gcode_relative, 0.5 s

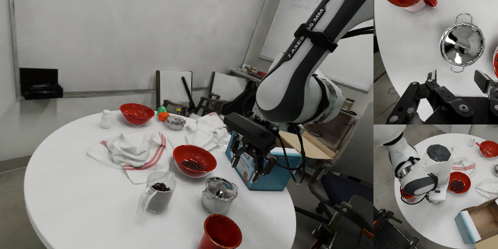R 439 -57 133, 1 1 -100, 99 -14 1, 65. Camera 247 497 485, 57 -71 -41, -69 -69 24

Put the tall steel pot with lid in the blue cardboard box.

G91 G1 X7.3 Y-11.5 Z0.4 A0.2 B0.5 C-2.0 S64.3
